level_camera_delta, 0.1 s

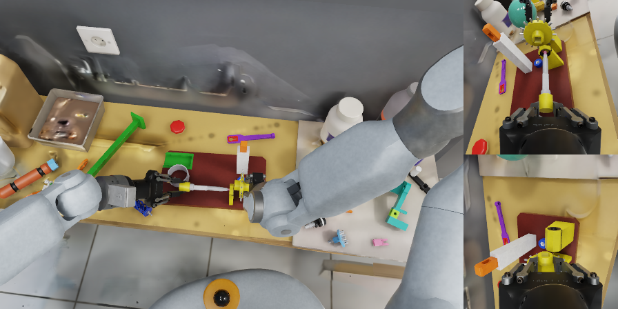R 38 879 364, -18 84 50, -7 50 -86, 26. L -130 914 378, 66 67 33, -6 49 -87, 24. Camera 991, 0 89 46, 100 0 0

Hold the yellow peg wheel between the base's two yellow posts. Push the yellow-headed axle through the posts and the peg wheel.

R498503500500500500474 L500500500500500500476
